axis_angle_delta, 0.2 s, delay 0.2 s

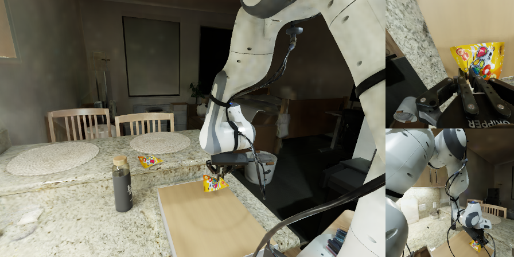R 514 -120 -3, 16 -13 -98, 56 83 -1, 15. Camera -4 403 443, 78 -55 -30, -57 -82 2

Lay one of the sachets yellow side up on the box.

position: -0.1 -0.2 -3.8; rotation: 0.17 -0.30 -0.94 1.3; gripper: 0.0
